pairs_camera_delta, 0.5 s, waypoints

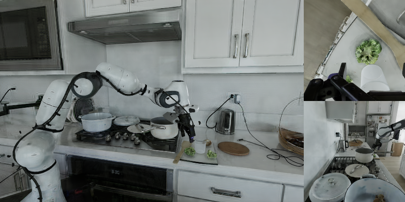R 206 223 913, 19 96 20, -31 -14 94, 87. Camera 476, -1 -99 -16

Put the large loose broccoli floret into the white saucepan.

position x=+10 y=+10 z=+1 rotation rx=+1.0 ry=+1.5 rz=-0.8
